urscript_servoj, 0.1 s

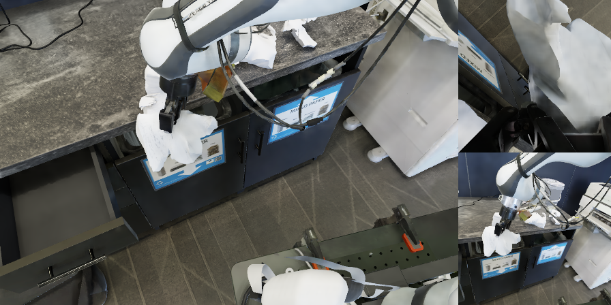R joints 7 32 28 -109 6 136 -39, 481 396 65, -22 26 -94, -88 37 31, 44. Camera 25 351 685, 51 -10 -85, -19 -98 0
servoj([0.1246, 0.5570, 0.4946, -1.9084, 0.1089, 2.3737, -0.6753])
rq_move(127)

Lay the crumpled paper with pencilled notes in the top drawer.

servoj([0.1685, 0.5833, 0.5031, -1.9224, 0.1549, 2.4598, -0.5773])
rq_move(240)
